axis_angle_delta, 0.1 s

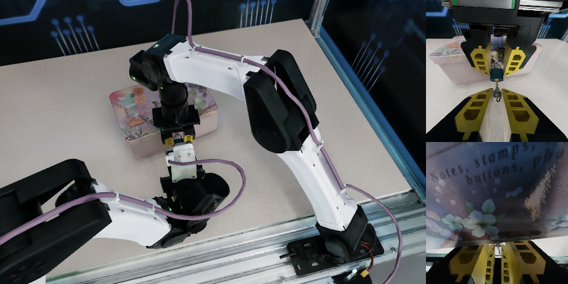R 317 -21 70, -15 4 -99, -3 -100 -4, 24. L 271 -20 61, 95 -4 -30, -3 -100 3, 12. Camera -103 -8 702, 53 -13 -84, -23 -97 0

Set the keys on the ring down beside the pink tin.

right position: -0.7 -0.1 0.0; rotation: -0.18 0.98 0.07 1.8; gripper: 0.0
left position: -0.6 0.0 0.5; rotation: -0.68 -0.29 0.68 1.5; gripper: 0.0
